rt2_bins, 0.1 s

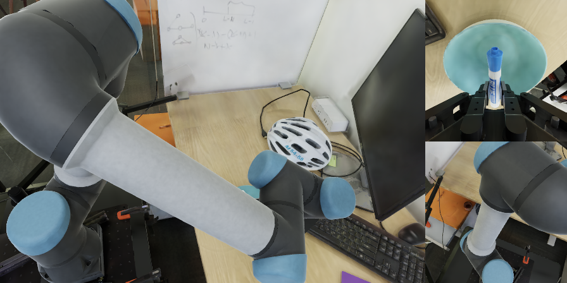R -50 -508 104, 48 17 -86, -33 94 0, 16. Camera -326 -231 740, 62 -28 -73, -32 -94 8

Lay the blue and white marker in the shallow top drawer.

0 154 135 130 131 126 123 254
